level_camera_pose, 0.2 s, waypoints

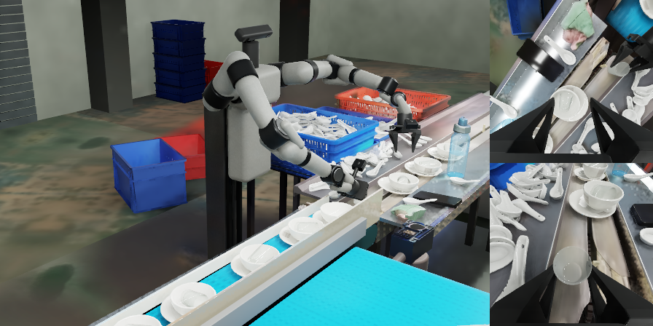R 429 821 1912, 47 56 68, 82 0 -57, 46. L 599 667 1973, -1 94 -33, -100 0 3, 59. Base. Camera 835, 0 34 94, 100 0 0
R607705728547556568582500443046 L650667743499594467400500503059 B500500500

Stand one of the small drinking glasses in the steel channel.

R607705728547556568582500443045 L650667743500594467400501503059
